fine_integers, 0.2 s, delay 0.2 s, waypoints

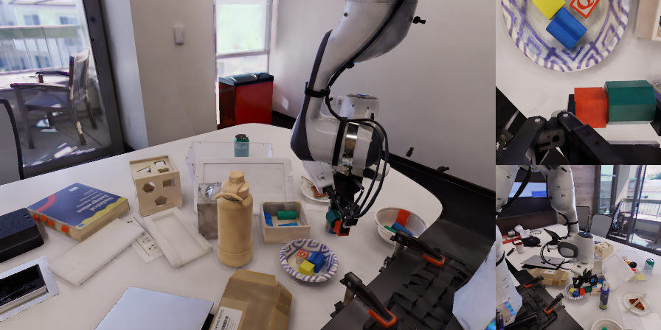R 369 -121 112, 0 0 -100, 82 -57 0, 67. Camera 35 516 639, 65 -60 -47, -67 -75 2
36893,-12120,11158,-27800,-14543,-39,6744

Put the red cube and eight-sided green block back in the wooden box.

36186,-12665,11644,-27876,-14392,49,5160
